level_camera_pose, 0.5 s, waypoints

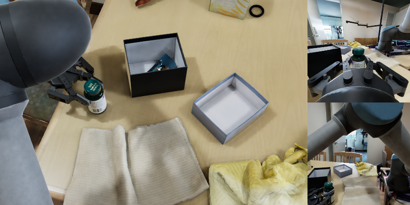R -152 715 457, 85 10 -52, -52 1 -85, 47. Camera 796, 1 86 51, 100 -1 0
R462679364585510448448501415047

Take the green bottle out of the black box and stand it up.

R462682364585509448448500414007
